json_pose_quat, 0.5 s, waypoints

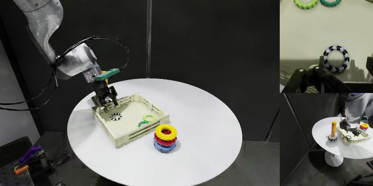R 556 108 64, 13 -52 -85, -96 -27 2, 76. Camera 187 -489 531, 60 64 -48, 72 -69 0
{"arm": {"position": [0.556, 0.108, 0.064], "rotation": [0.176, 0.769, -0.576, 0.214], "gripper": 0.076}}

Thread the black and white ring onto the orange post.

{"arm": {"position": [0.566, 0.108, 0.057], "rotation": [0.166, 0.764, -0.582, 0.223]}}
